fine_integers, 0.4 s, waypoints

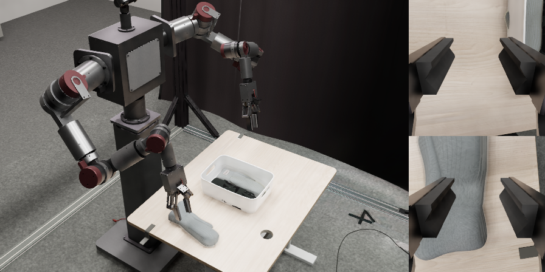R 426 -288 82, 27 -3 -96, -15 -99 -1, 42. L 430 238 199, 32 -23 -92, -1 -97 24, 43. Camera 1203 -1302 1317, -46 69 -56, 83 56 0
42560,-28807,8176,30931,-2348,4238,4233,43043,23794,19858,28582,479,4708,4317

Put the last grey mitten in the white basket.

42243,-28991,4988,30872,-2373,4156,4416,43053,23793,19862,28572,468,4712,4358
